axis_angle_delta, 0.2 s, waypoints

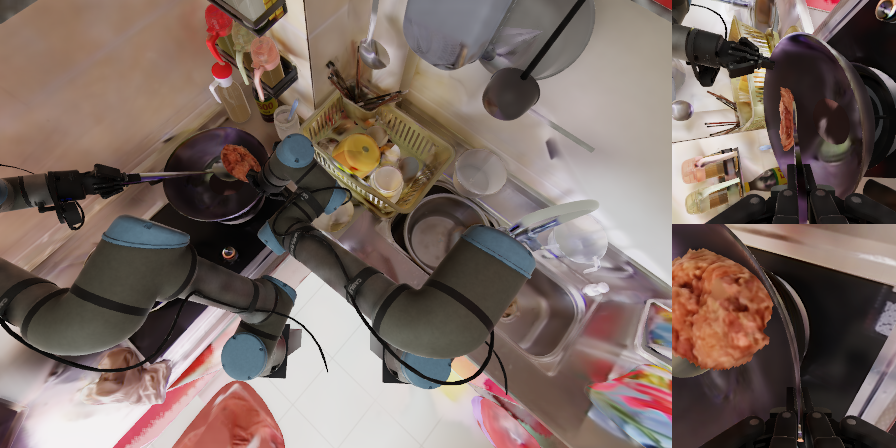R 456 238 198, 4 44 -90, -36 -83 -42, 5. L 439 553 305, 39 -78 -48, -22 43 -87, 7. Camera 96 -1 1095, 29 1 -96, 4 -100 0

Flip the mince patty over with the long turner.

right position: 0.0 0.0 0.0; gripper: 0.0
left position: 0.1 -0.1 0.6; rotation: 0.70 0.71 0.07 0.6; gripper: 0.0
